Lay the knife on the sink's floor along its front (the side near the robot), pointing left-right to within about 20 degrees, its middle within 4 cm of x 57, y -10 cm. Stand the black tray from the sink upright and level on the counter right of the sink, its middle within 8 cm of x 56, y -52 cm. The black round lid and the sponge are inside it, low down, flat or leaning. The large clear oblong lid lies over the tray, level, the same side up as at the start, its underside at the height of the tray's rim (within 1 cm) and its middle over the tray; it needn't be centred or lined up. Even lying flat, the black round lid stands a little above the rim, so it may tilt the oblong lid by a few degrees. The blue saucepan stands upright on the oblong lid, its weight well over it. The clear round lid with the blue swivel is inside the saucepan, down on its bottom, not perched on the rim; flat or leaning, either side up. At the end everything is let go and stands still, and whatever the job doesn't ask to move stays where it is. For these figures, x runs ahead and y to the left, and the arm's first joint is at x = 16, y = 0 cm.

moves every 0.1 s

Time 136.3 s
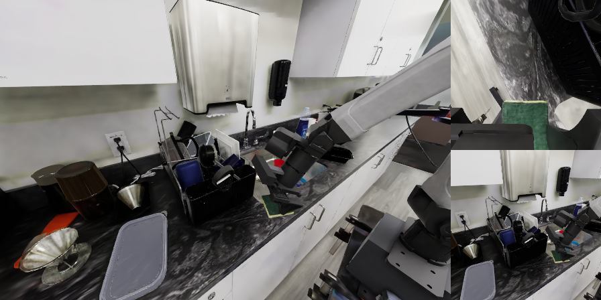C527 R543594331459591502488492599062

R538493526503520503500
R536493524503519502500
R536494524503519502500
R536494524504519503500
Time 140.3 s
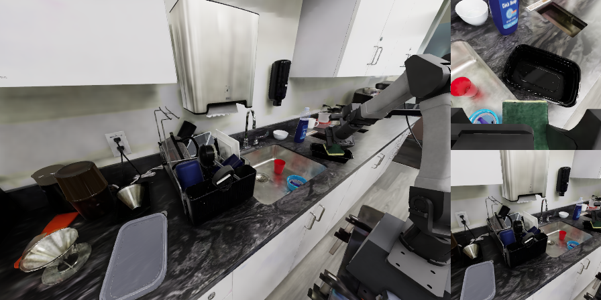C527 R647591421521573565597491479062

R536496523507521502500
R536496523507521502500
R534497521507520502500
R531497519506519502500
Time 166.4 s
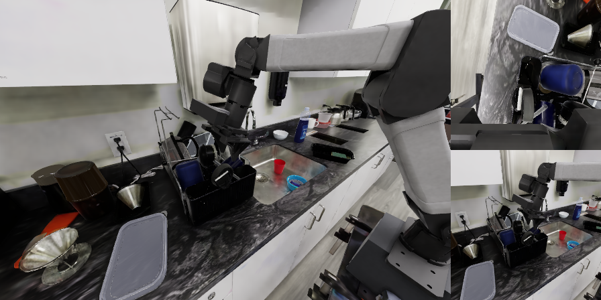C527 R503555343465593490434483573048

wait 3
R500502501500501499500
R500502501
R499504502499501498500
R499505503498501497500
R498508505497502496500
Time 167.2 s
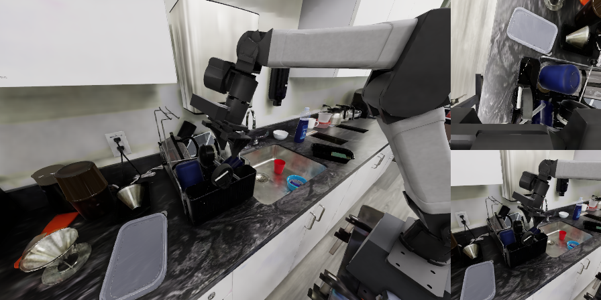C527 R503552343463593490435482574048

R497517505495502494500
R497527505493502492500
R497532504492502491500
R496530504493502492500
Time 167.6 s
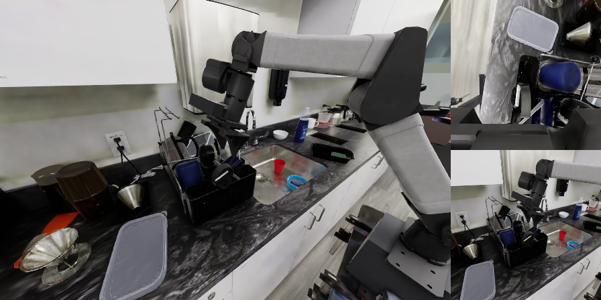C527 R502553345467593487435487575048

R496526503494502494500
R496523502495501495500
R497523500495501494500
R497525500495501494500
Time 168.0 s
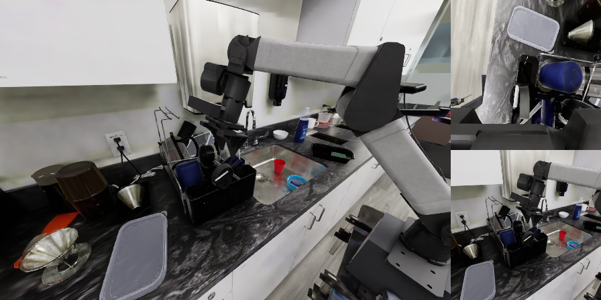C527 R501554346468593485436490576048

R497528500495501494500
R497530499495502494500
R497530499496502494500
R496531498496502495500
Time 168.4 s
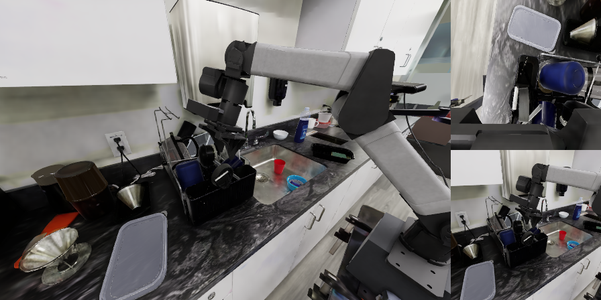C527 R500556346468593484436490576048

R496533497496502495500
R500534495496501493500
R502531494496501492500
R500529494496501494500
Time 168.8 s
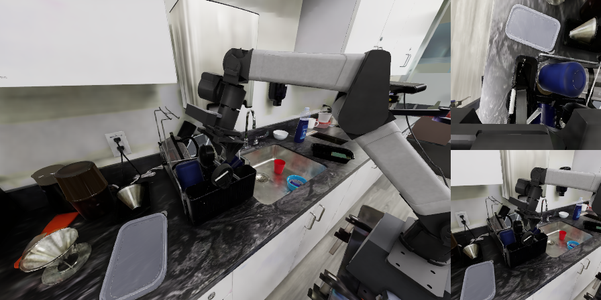C527 R499559347467593484436491576048

R499529494497501494500
R499531493496501493490
R499529493496501493490
R499528493497501494500
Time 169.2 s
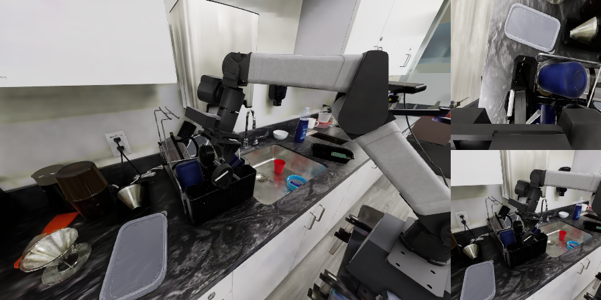C527 R499561347467593484436490576037

R499528494497501494500
R501528493496501493500
R502525493496501493500
R502525493496501493500
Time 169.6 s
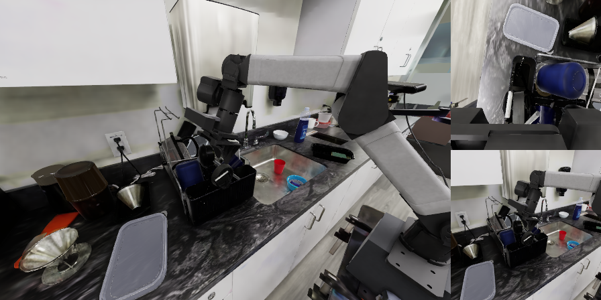C527 R498562347467593484436490576039

R502525492496501493500
R502523494497501493500
R502517495498501495461
R502514496498500496461
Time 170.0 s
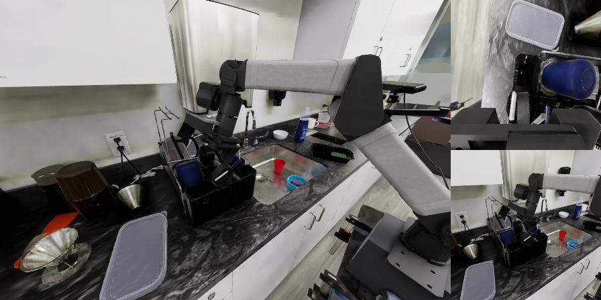C527 R500564346471594482438496578013

R499513499500499498476
R494512503
R494512504
R494512503
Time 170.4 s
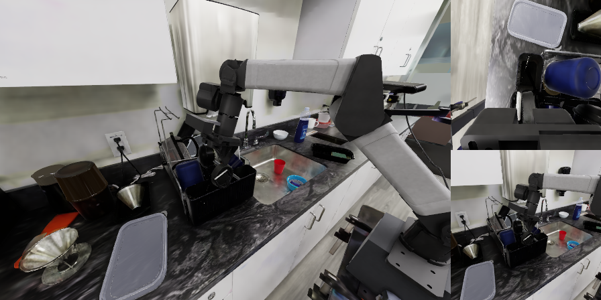C527 R500564345472594481439497579000

R494512503
R494512503
R494512503
R494512503
R494512503
R494512503
R494512503
R494512503
R494512503
R495510503
R495508503
R496505503
R497501503
R498498504
R499494504
R499493504
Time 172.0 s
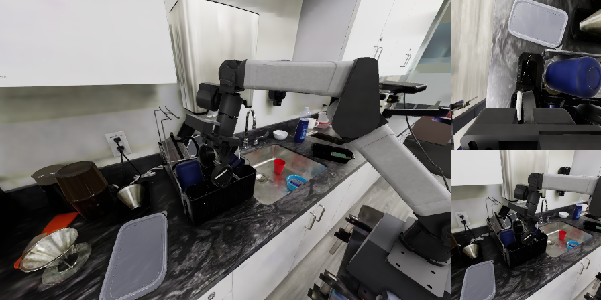C527 R501565345474594481438499579000

R498492505502498502500
R497491505502498502540
R496491505502498503540
R495492505503498504540
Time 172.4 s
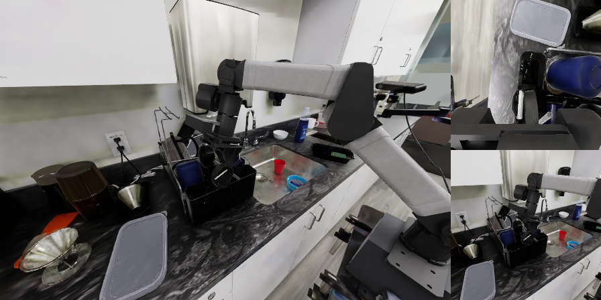C527 R501564345475595480438500579039

R495492504503498504526
R496492504503498503509
R498492504502498503500
R498492503502498503500
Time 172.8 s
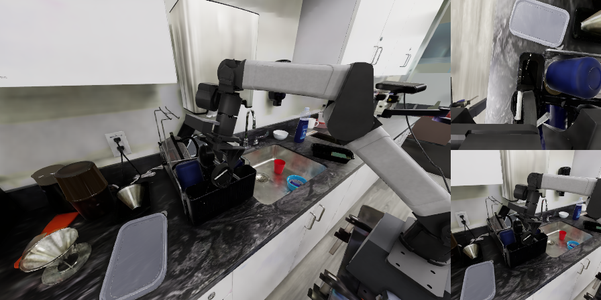C527 R501564345474595480438499578056

R497493503502498502500
R497493502502499502500
R498495502502499502500
hold
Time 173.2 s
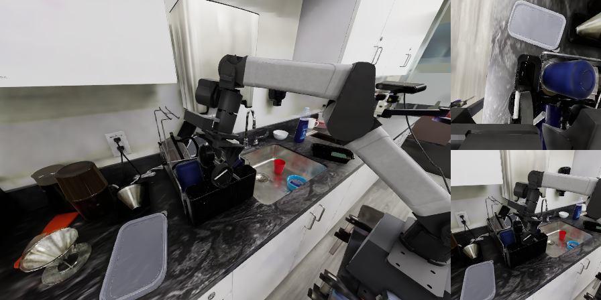C527 R499563346472594482436496577056

R502502499501500500500
R503500499
R503497499503500501500
R501491499505500503500
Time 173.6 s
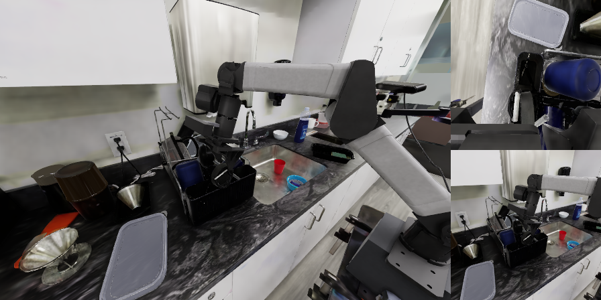C527 R500565346473594482436496577056

R500492499506500503500
R500494498506499503500
R499497496506499503500
R500498495507498503500
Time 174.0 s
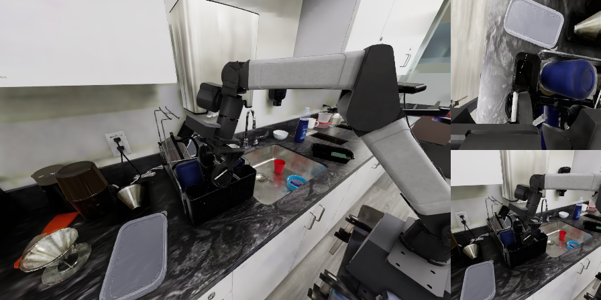C527 R499565346469594487436489576056

R500498496507499503500
R500497496506499502500
R499498496505499502500
R499500496504499502500
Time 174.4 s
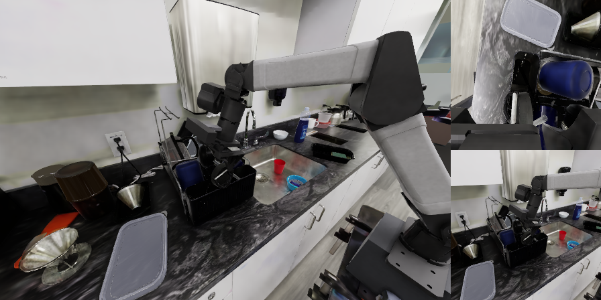C527 R499566346467594493436483575056

R498502495503499502500
R497505495
R497504495
R496507494
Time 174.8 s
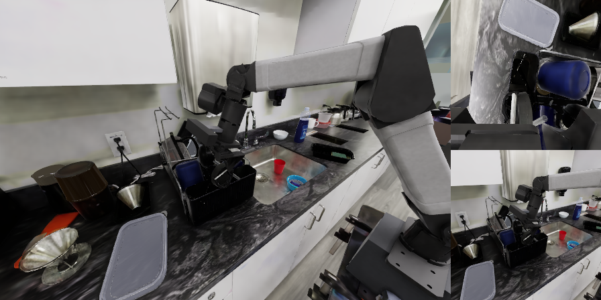C527 R499566346466594495436481574056

R495509494
R494511494
R494513493
R494515492
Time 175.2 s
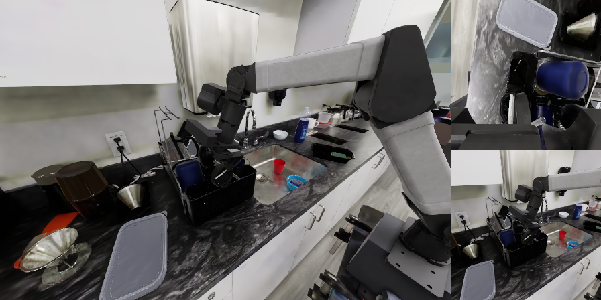C527 R498567347465594496436479574056

R495515492
R495514493
R496513493
R495513493
R495513493
R496513493
R496513493
R496513494
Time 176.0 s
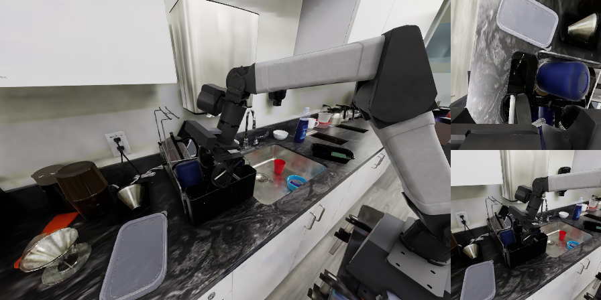C527 R498567346465594496436479574056

R496513494
R496513494
R496512494
R496512494
R496510494
R497508495
R498504496
R499500496
R499499496
R498497496
R496498493
R493499492
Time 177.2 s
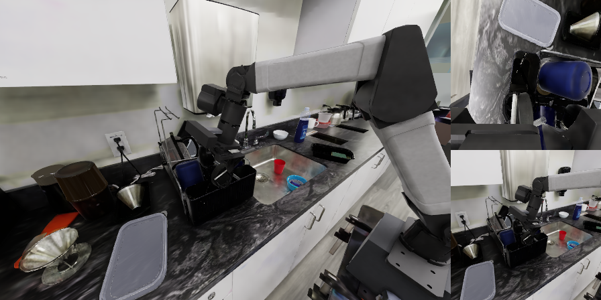C527 R499567346467594496435481574056

R493500492
R492503492499499501495
R491506493498499501495
R492507493
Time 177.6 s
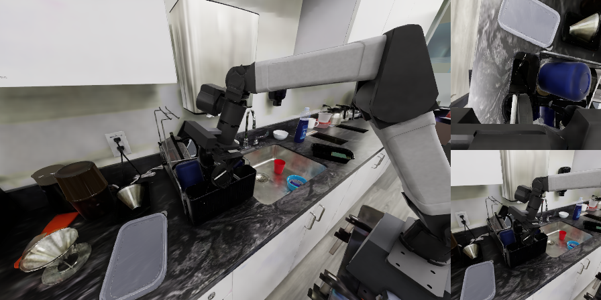C527 R498567346466594496435480573050

R492509493
R491512493
R491512493
R491512493
R491512493
R491512493
R491512493
R491512493
R492512493
R492512493
R492512493
R492512493
R493509494
R494506495
R495502496
R496497498
R497493499
R498489501
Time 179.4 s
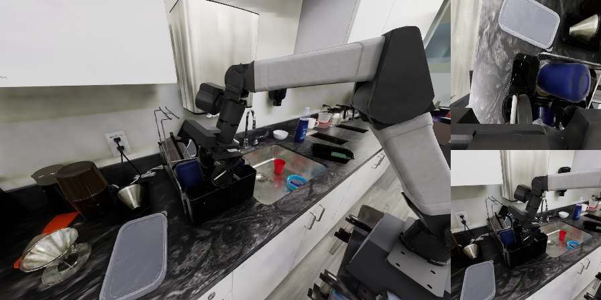C527 R498565345466594495435481574051

R500489502
R500490504
R501495504
R500498504
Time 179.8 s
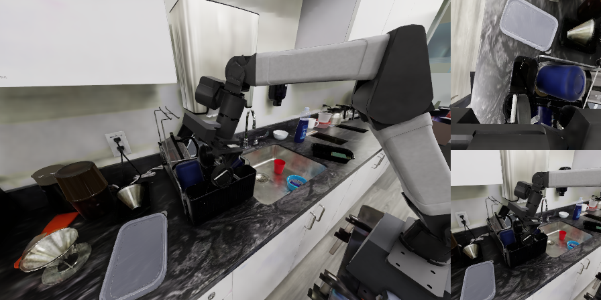C527 R498562345465594494435480573051

R500500504
R500501503
R500501502
R501501500
R500502497
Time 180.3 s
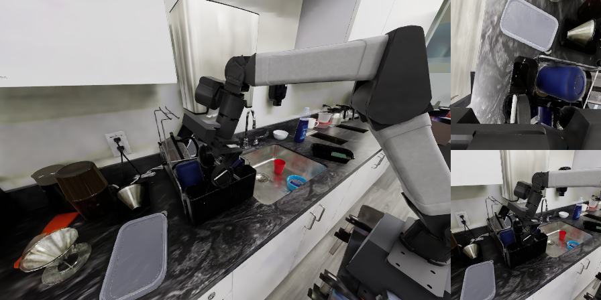C527 R497563345465594494435480573051

R501502495
R502503496
R503503495
R504503494
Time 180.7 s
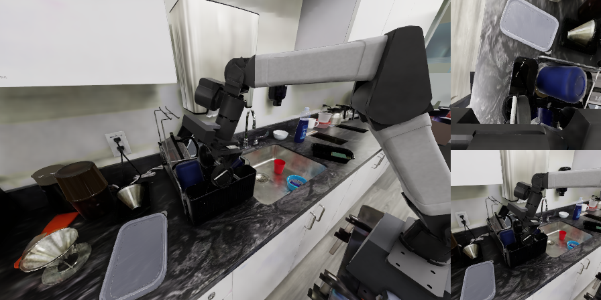C527 R497563344465594494434480573051

R503501495
R504499496
R504498497
R504498497
R504498496
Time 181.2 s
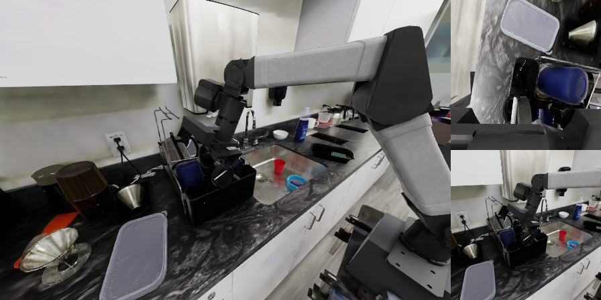C527 R497564344465594494434480573051

R504498497
R504498497
R503498497
R502498498
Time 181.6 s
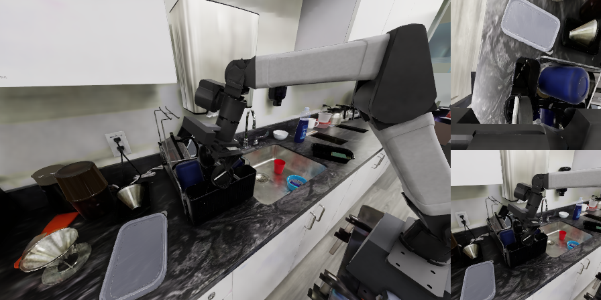C527 R498564344466594494435481573051

R501498499
R501498499
R501498499
R501498500
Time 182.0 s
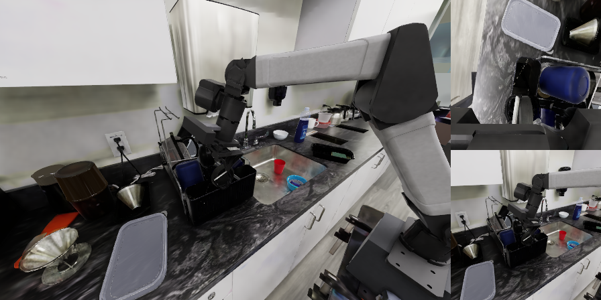C527 R498564343466594494435481574051

hold
hold
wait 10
R499499500501500500523
R499499500501500500523
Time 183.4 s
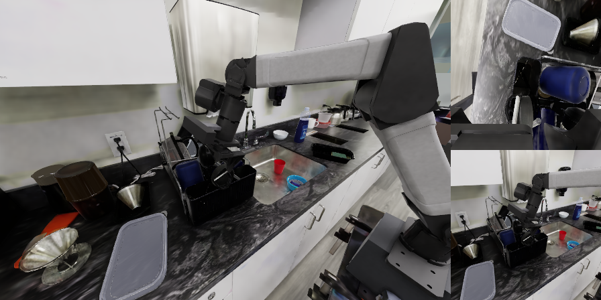C527 R498564343466594494435481574069

R499499501501500500511
hold
hold
hold
